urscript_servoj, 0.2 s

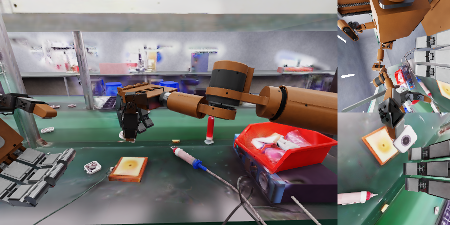R joints 23 91 3 -74 38 32 70, 534 120 118, -17 3 -98, -98 8 18, 37, tips -135 -51 132, -144 -103 130, -111 -122 127, -89 -148 114. L joints -88 39 -145 104 -149 -94 53, 356 240 219, -15 -92 37, -54 -23 -81, 68, tips -131 54 133, -162 133 129, -136 159 128, -111 184 116. Torso joints 205. Base. Camera 72 1 364, 94 0 -35, 0 -100 0
servoj([0.4021, 1.5854, 0.0491, -1.2871, 0.6551, 0.5612, 1.2213]) # right
rq_move(172) # right
set_thumb([-0.135, -0.051, 0.132]) # right
set_index([-0.144, -0.103, 0.130]) # right
set_middle([-0.111, -0.122, 0.127]) # right
set_ring([-0.089, -0.148, 0.114]) # right
servoj([-1.5323, 0.6890, -2.5345, 1.8115, -2.5972, -1.6320, 0.9270]) # left
rq_move(111) # left
set_thumb([-0.131, 0.054, 0.133]) # left
set_index([-0.162, 0.133, 0.129]) # left
set_middle([-0.136, 0.159, 0.128]) # left
set_ring([-0.111, 0.184, 0.116]) # left
set_torso([0.205])
set_base([0.000, 0.000, 0.0000])

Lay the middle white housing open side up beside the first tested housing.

servoj([0.4005, 1.5332, 0.0491, -1.3300, 0.5891, 0.5414, 1.4166]) # right
rq_move(175) # right
set_thumb([-0.135, -0.051, 0.133]) # right
set_index([-0.145, -0.104, 0.130]) # right
rq_move(112) # left
set_base([0.000, 0.000, 0.0005])
